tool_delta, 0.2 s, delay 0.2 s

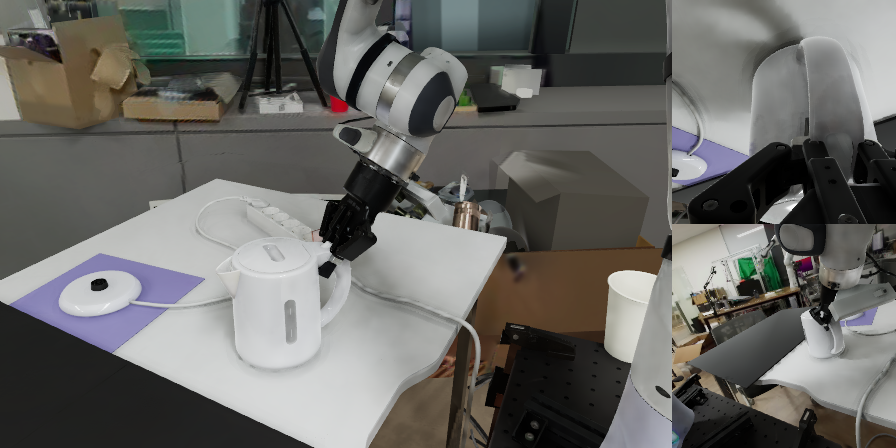R -18 404 729, -51 83 -23, 38 -2 -92, 19. Camera 529, 0 42 91, 100 0 0

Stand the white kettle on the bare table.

R499492499502499499482
